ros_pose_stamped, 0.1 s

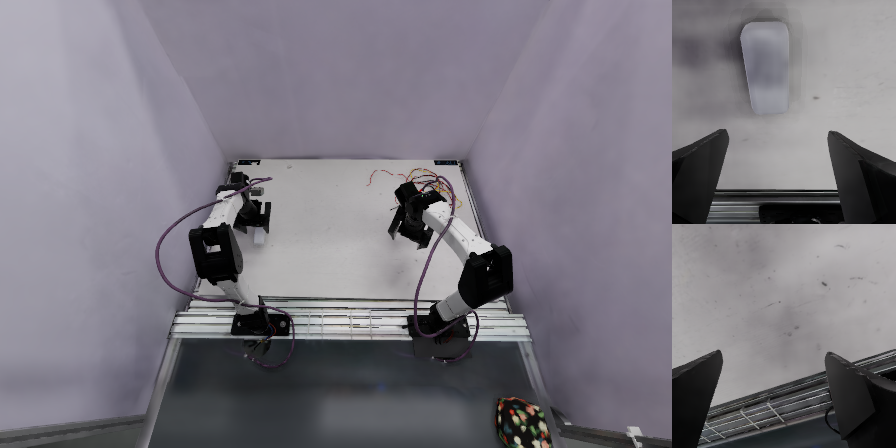R 263 -207 129, 22 -12 -97, -45 -89 1, 84. L 334 353 90, 21 -1 -98, 0 -100 1, 83. Camera -192 13 966, 53 3 -85, 1 -100 -3
right_pose: {position: {x: 0.2626, y: -0.2069, z: 0.1291}, orientation: {x: 0.965, y: -0.229, z: 0.123, w: 0.034}}
right_gripper: {position: 0.0839}
left_pose: {position: {x: 0.3343, y: 0.3526, z: 0.0901}, orientation: {x: 0.994, y: -0.001, z: 0.107, w: 0.006}}
left_gripper: {position: 0.0833}

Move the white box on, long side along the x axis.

right_pose: {position: {x: 0.2626, y: -0.2069, z: 0.1291}, orientation: {x: 0.965, y: -0.229, z: 0.124, w: 0.033}}
right_gripper: {position: 0.0842}
left_pose: {position: {x: 0.3363, y: 0.3536, z: 0.1045}, orientation: {x: 0.993, y: -0.001, z: 0.120, w: 0.002}}
left_gripper: {position: 0.0841}
